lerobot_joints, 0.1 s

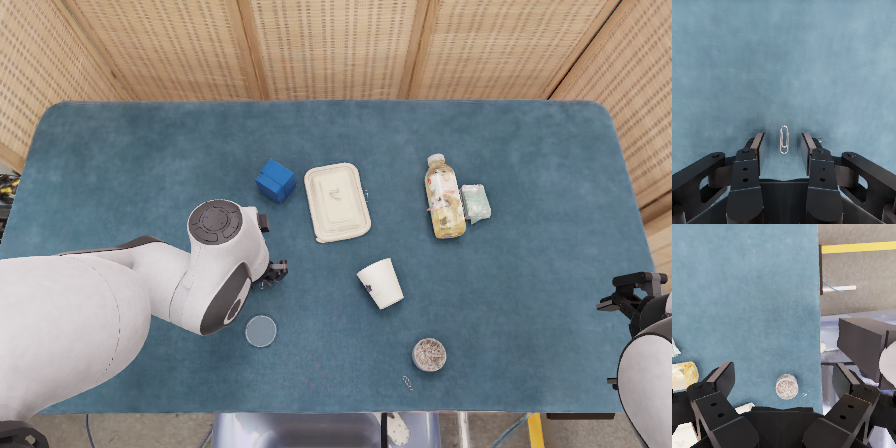R joints -6 -36 -10 -150 -7 114 33, 334 -359 299, -2 0 -100, -100 1 2, 85. L joints -2 16 -8 -146 8 162 -75, 440 161 21, 0 0 -100, 22 -98 0, 32. Camera 256 -14 853, 36 3 -93, 8 -100 0
{"right_j1.pos": -6.4, "right_j2.pos": -35.6, "right_j3.pos": -10.5, "right_j4.pos": -150.1, "right_j5.pos": -6.7, "right_j6.pos": 113.7, "right_j7.pos": 33.4, "right_grip.pos": 100, "left_j1.pos": -2.0, "left_j2.pos": 16.3, "left_j3.pos": -8.0, "left_j4.pos": -146.1, "left_j5.pos": 8.0, "left_j6.pos": 161.8, "left_j7.pos": -74.9, "left_grip.pos": 38}

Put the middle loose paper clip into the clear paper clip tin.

{"right_j1.pos": -6.4, "right_j2.pos": -35.6, "right_j3.pos": -10.5, "right_j4.pos": -150.1, "right_j5.pos": -6.7, "right_j6.pos": 113.7, "right_j7.pos": 33.4, "right_grip.pos": 100, "left_j1.pos": -2.3, "left_j2.pos": 16.9, "left_j3.pos": -7.8, "left_j4.pos": -146.0, "left_j5.pos": 8.3, "left_j6.pos": 162.3, "left_j7.pos": -75.3, "left_grip.pos": 39}
